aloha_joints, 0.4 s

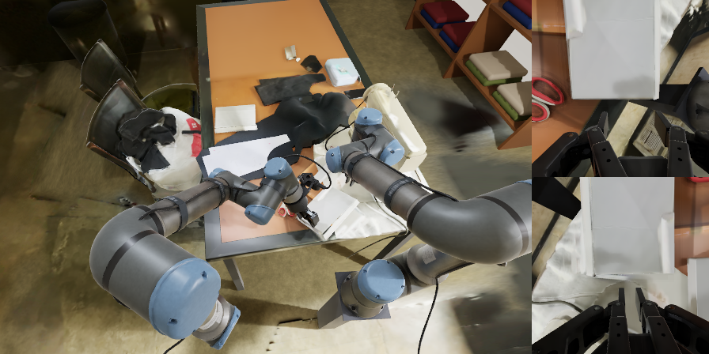R joints -74 -88 -122 -70 93 -115, 398 -316 124, -17 1 -98, 75 65 -13, 15. L joints -123 -91 -127 -47 67 13, 240 -130 123, -14 -38 -91, -70 -61 36, 59. Camera -178 24 1074, 54 -1 -84, -4 -100 -2
[-2.142, -1.586, -2.220, -0.814, 1.167, 0.219, 0.67, -1.297, -1.529, -2.129, -1.224, 1.625, -2.016, 0.18]

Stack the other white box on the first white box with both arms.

[-2.119, -1.697, -2.279, -0.654, 1.164, 0.244, 0.66, -1.285, -1.633, -2.191, -1.058, 1.627, -2.003, 0.18]
